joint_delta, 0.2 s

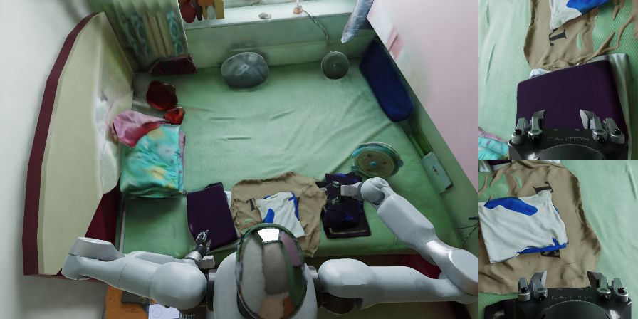R joints -6 1 -43 104 19 -6 -46, 421 -369 300, 33 32 -89, 94 -12 31, 65. L joints -16 -16 124 -133 -20 33 -46, 252 221 202, 64 -18 -75, -77 -16 -62, 54. Camera -23 49 1462, 49 1 -87, -2 -100 -2

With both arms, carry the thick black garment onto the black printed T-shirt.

R514476514521526498484508 L619442463536451502362501
